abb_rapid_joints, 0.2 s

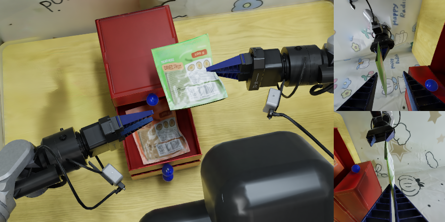R joints -58 -76 77 -99 -19 -51 -121, 369 -57 324, 7 100 0, 20 -1 98, 7. L joints -12 79 -35 -113 -3 -46 124, 302 94 299, 15 -99 -5, 0 5 -100, 51. Camera 48 109 1266, 26 -6 -96, -21 -98 0
T_ROB_R: MoveAbsJ [-58.2,-75.7,77.4,-98.6,-18.9,-50.7,-121.3], vmax, fine, tool0;
T_ROB_R: g_MoveTo 7.0;
T_ROB_L: MoveAbsJ [-12.5,78.8,-35.4,-113.1,-3.1,-45.8,123.5], vmax, fine, tool0;
T_ROB_L: g_MoveTo 51.3;

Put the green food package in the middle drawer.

T_ROB_R: g_MoveTo 0.0;
T_ROB_L: MoveAbsJ [-15.8,76.5,-35.1,-111.3,-2.4,-46.0,121.6], vmax, fine, tool0;
T_ROB_L: g_MoveTo 52.1;
